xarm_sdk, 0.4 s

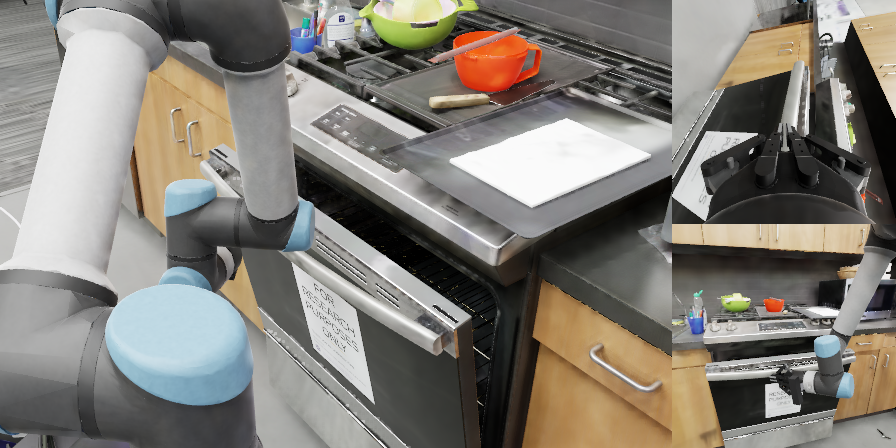R 599 330 -103, 94 25 -25, 25 3 97, 6. Camera -404 -338 649, 77 36 -52, 43 -90 0
arm.set_servo_cartesian([598.7, 330.0, -102.8, 104.2, -1.7, 104.3])
arm.set_gripper_position(64)

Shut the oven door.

arm.set_servo_cartesian([598.5, 328.6, -110.4, 100.4, 0.0, 107.9])
arm.set_gripper_position(0)
